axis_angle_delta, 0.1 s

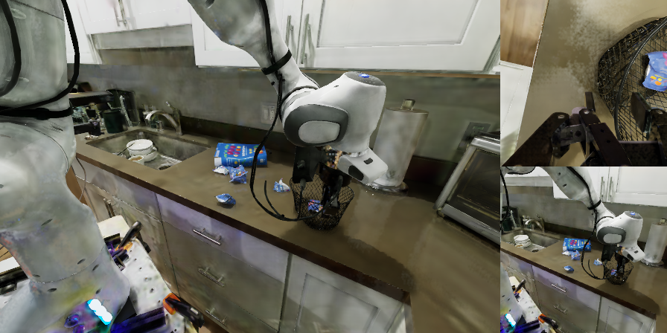R 519 -246 95, 19 12 -97, 83 52 22, 42. Camera 49 -420 448, 63 63 -45, 71 -70 1

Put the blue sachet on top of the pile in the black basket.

position: -0.4 0.0 2.5; gripper: 4.6
